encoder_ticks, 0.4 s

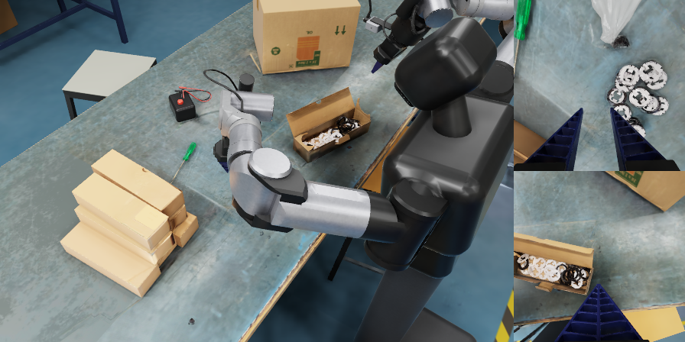R joints 71 -100 -106 -131 -105 78 -42, 316 -342 196, 45 -1 -89, -11 -99 -4, 0. L joints -102 61 -83 -89 96 73 87, 475 149 76, 23 -11 -97, -76 -65 -11, 40. Camera -51 758 984, 39 -53 -75, -80 -59 0
2858,906,848,552,850,2940,1571,0,889,2742,1105,1039,3145,2874,3034,40

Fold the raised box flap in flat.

2927,777,900,655,844,3004,1683,0,975,2692,1139,1220,3100,2669,3307,40
